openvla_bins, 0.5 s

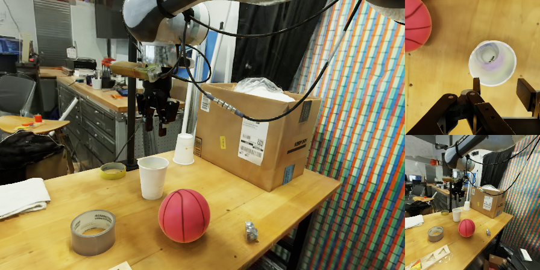R -129 -13 666, -10 95 30, -80 -26 54, 45. Camera 407, 10 -95 -30

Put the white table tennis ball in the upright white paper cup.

128 127 128 128 128 128 134
